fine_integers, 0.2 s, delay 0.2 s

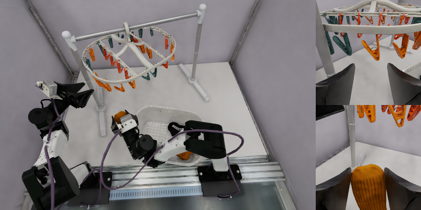R 210 134 256, 87 43 26, 44 -90 2, 52. L 306 272 340, 72 -65 25, -67 -74 2, 56. Camera -174 -26 881, 56 -1 -83, -5 -100 -3
20969,13373,25622,-16792,-4040,-21952,5199,30596,27206,33961,15316,-5732,19568,5578

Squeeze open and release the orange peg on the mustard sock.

20533,15388,28257,-14993,-4485,-21966,1208,30594,27164,33961,15303,-5764,19566,5556
